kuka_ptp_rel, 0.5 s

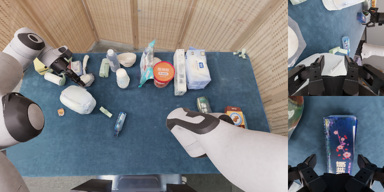R joints -3 12 13 -156 59 176 36, 398 -223 30, 15 14 -98, -77 64 -3, 85. L joints 18 54 4 -71 -33 75 15, 564 319 110, -46 -70 -55, -28 -47 84, 42. Camera 253 -11 839, 34 1 -94, 6 -100 1

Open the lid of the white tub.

R: PTP_REL {A1 -0.66, A2 -11.28, A3 -4.19, A4 -2.66, A5 -25.49, A6 -9.89, A7 15.35}
R: GRIP(85.0)
L: PTP_REL {A1 0.25, A2 -2.77, A3 0.34, A4 -2.00, A5 0.54, A6 -0.98, A7 0.02}
L: GRIP(42.3)
